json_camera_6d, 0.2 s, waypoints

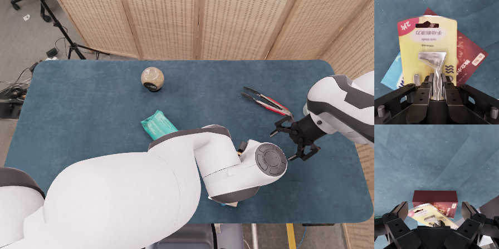R 321 76 727, -43 54 72, 50 81 -31, 85. L 169 188 735, 0 36 93, 90 40 -15, 11. Camera 837, 0 -36 -93
{"right": {"position": [0.321, 0.076, 0.727], "rotation": [0.747, -0.230, 0.624, 0.505, 0.807, -0.307], "gripper": 0.085}, "left": {"position": [0.169, 0.188, 0.735], "rotation": [0.429, -0.843, 0.326, 0.903, 0.401, -0.153], "gripper": 0.011}}

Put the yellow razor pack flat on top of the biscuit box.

{"right": {"position": [0.321, 0.076, 0.727], "rotation": [0.746, -0.230, 0.625, 0.505, 0.807, -0.307], "gripper": 0.085}, "left": {"position": [0.176, 0.190, 0.745], "rotation": [0.428, -0.845, 0.320, 0.904, 0.401, -0.150], "gripper": 0.034}}
